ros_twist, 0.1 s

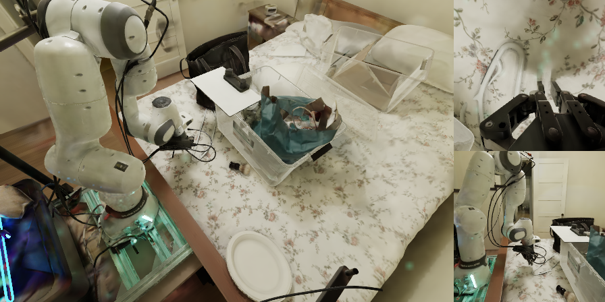R 312 181 34, 12 3 -99, -79 61 -7, 17. Camera 88 -426 901, 36 43 -83, 77 -64 0

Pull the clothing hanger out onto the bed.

twist: {linear: {x: 0.036, y: -0.014, z: 0.016}, angular: {x: 0.00, y: 0.00, z: -0.11}}
gripper: {position: 0.021}
